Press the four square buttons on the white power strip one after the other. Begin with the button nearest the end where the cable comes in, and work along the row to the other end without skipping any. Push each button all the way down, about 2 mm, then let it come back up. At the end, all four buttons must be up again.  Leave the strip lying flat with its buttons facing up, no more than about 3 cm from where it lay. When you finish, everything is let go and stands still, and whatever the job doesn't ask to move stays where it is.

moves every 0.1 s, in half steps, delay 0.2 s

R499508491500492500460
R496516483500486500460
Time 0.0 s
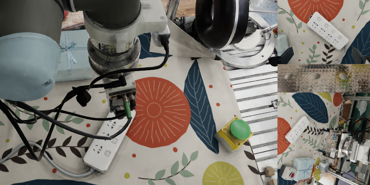C564 R496645314501600501476500597111

R494536466500470500460
R492548455500460500460
R490572444500446500460
R489582443500440500460
R489598445500436500467
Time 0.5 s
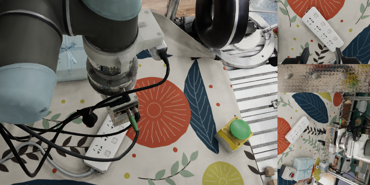C564 R495652307500600500457500590042

R492602451500436500482
R492608462499440498500
R495606470499446498500
R495600482500458500500
R500588488501468502500
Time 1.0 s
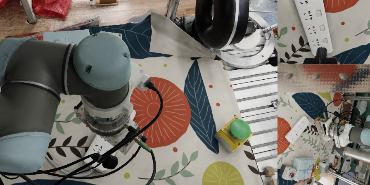C564 R493675296500600500419500559000

R500564496500484500500
R499544498500494500500
R499520498
R500510500
hold
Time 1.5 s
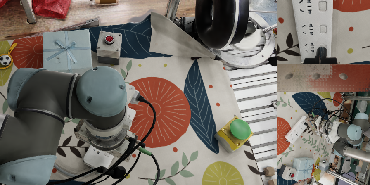C564 R493691294500600500410500543000

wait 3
R499508498
R498516497
R500520496
R501520497
R502516499
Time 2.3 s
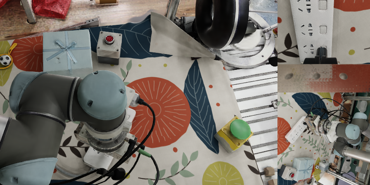C564 R493693294500600500410500543000

R500512500
R500508500
R497506499
R497504499
hold
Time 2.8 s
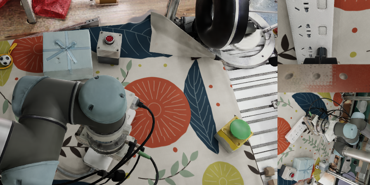C564 R493696293500600500410500543000

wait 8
R497502499
R497504499
R497504499
R497504499
R497502499
R497502499
R497502499
R497504499
R497504499
R497502499
R497502499
R497502499
R497504499
R497504499
R497502499
R498494501
R499484503
R507480519
R518478536
R524492549
R524504549
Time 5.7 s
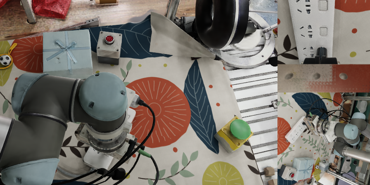C564 R493694295500600500410500543000

R518512531
R511512514
R504510502
R501508502
R498506501
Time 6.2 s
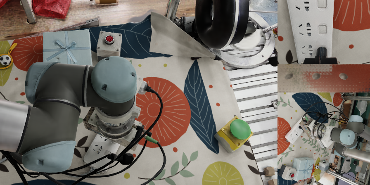C564 R497696303500600500410500543000

R497506499
R497504499
hold
hold
hold
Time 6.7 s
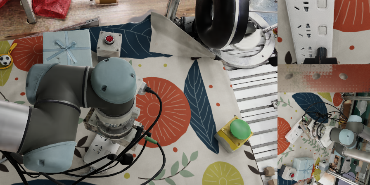C564 R497697303500600500410500543000

R499492503
R500484504
R509480521
R518480536
R526492548
R524504549
R516512532
R508512516
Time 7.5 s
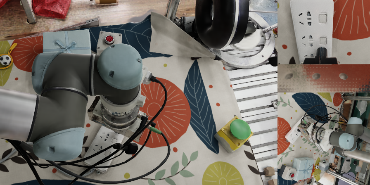C564 R500694309500600500410500543000

R503510501
R500510500
R500506500
R497506499
hold
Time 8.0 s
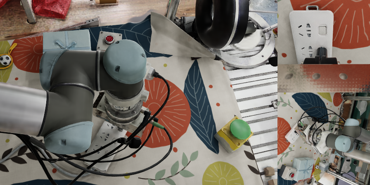C564 R502696312500600500410500543000

hold
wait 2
R498492501
R499484503
R509480521
R519480537
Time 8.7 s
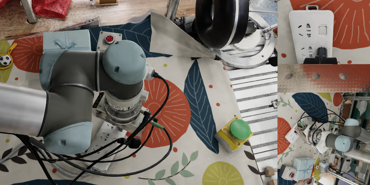C564 R501696312500600500410500543000

R526492548
R524504549
R516512532
R508512516
R503510501
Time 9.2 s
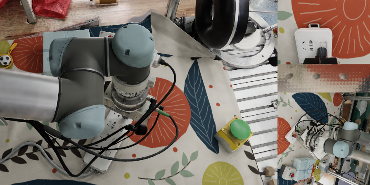C564 R505695320500600500410500543000

R500510500
R500506500
R497506499
hold
hold
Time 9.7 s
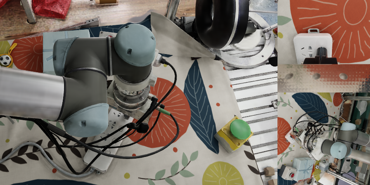C564 R506696321500600500410500543000

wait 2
R498492501
R498482501
R500454500498500501540
R502430499499500498540
R503402501499500498540
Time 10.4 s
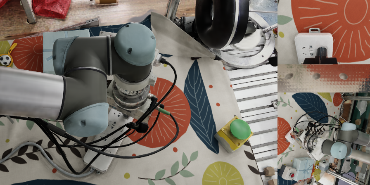C564 R506695321499600500410499543005

R500390500500500500540
R503384501500500500540
R500392500500500500540
R500412500501500497535
R500428500502500499521
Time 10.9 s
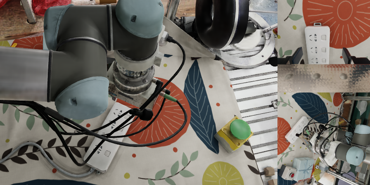C564 R506674321499600500410499543083

R500452500502500499508
R503464501
R500484500
R500490500
hold
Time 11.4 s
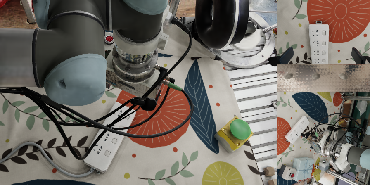C564 R506661321499600500410499543110

hold
hold
hold
hold
hold
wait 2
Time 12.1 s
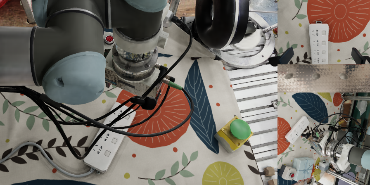C564 R506661321500600500410500543110

hold
hold
hold
hold
hold
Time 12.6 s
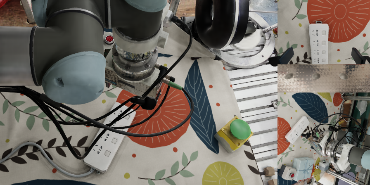C564 R506660321500600500410500543110

hold
hold
hold
hold
hold
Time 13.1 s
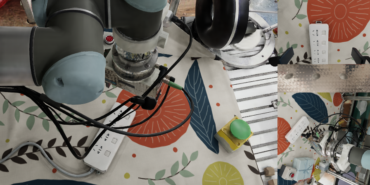C564 R506660321500600500410500543110

done
